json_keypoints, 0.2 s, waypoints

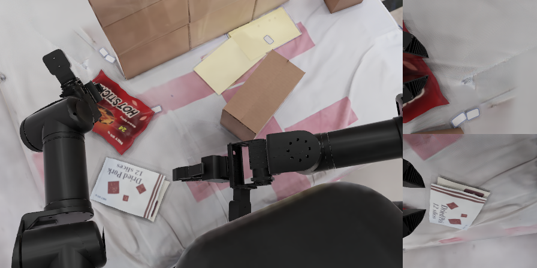R 271 29 89, 30 71 -64, 25 59 77, 29. L 610 169 42, 51 3 -86, 8 -100 1, 24. Camera 152 29 976, 21 -10 -97, -44 -90 0
{"right": {"points": [235.7, -55.7, 166.2, 265.2, 14.4, 70.1, 277.6, 43.7, 108.0]}, "left": {"points": [548.4, 165.4, 144.7, 611.5, 147.4, 41.9, 608.2, 191.5, 41.6]}}

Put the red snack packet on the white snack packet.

{"right": {"points": [247.5, -51.0, 163.4, 280.1, 17.3, 66.8, 294.2, 46.8, 105.9]}, "left": {"points": [541.8, 165.6, 139.0, 602.6, 148.0, 34.8, 599.4, 191.8, 34.8]}}
